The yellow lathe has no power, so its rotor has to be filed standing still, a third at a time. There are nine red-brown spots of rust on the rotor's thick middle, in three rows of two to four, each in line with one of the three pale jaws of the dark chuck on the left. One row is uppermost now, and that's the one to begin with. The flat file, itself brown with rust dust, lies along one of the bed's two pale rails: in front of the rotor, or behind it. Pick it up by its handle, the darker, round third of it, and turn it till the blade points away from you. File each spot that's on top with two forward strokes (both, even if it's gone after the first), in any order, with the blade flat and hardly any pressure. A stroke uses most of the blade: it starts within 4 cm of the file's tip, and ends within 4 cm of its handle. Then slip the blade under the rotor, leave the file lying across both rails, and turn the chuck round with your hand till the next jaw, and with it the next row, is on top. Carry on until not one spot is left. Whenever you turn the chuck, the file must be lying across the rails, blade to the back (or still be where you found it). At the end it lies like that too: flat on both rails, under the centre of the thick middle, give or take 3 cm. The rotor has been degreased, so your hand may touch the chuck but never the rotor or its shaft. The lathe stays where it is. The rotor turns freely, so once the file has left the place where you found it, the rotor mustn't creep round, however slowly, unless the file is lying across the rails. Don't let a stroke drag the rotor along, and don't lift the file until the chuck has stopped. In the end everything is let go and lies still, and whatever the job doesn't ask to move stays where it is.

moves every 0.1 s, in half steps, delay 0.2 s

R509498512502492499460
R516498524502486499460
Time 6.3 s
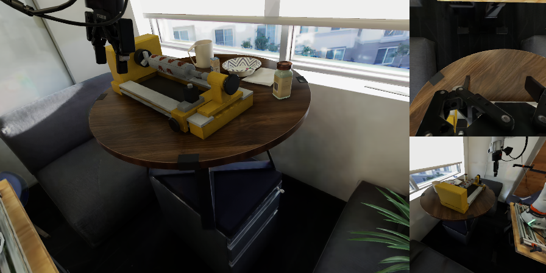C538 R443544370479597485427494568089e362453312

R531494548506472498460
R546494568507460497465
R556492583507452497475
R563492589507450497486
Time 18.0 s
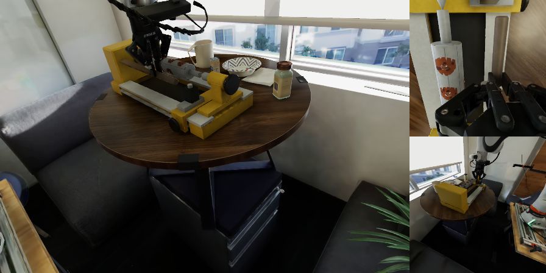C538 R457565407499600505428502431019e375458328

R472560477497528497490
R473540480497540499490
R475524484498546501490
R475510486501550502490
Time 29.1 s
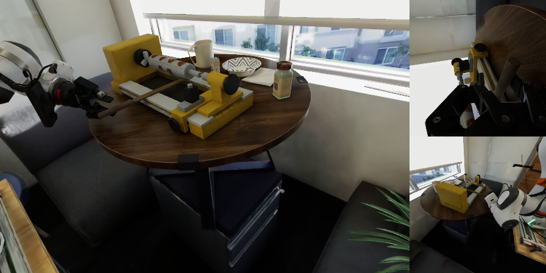C538 R425578395593523471480597516048e367463347

hold
R499502496
hold
hold
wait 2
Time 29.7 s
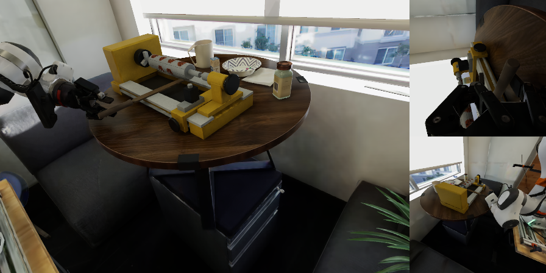C538 R424578394593524471480597515048e367463347

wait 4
R498502501502500499460
R498500501502500499460
R498500501500500500460
R500498500500500500466
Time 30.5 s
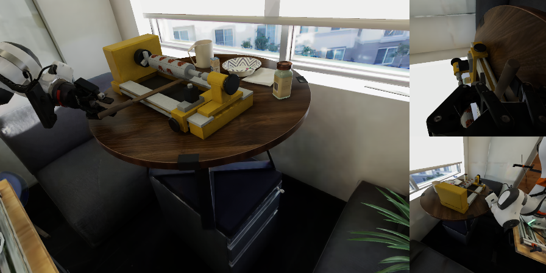C538 R424578394593524471480597516034e367463346

R501498502500500500476
R501498502500500500480
R496486501503500497480
R490474502506500493480
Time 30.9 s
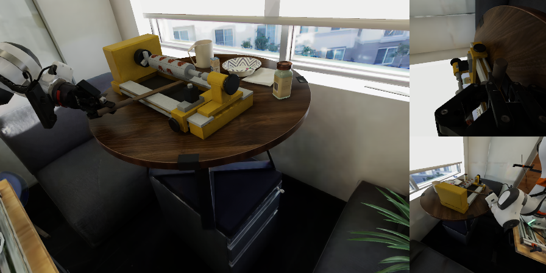C538 R424578394593524471480597516020e367462346

R471468486508500493490
R452464469507500491490
R436468452505500492490
R426470443503498492490
R424470437501498491490
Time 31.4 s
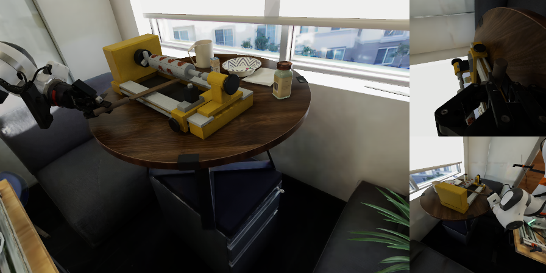C538 R420577392593524473480596518020e364461344

R426470437501498491490
R427460440501498491490
R430450446502498493490
R442426467502498493490
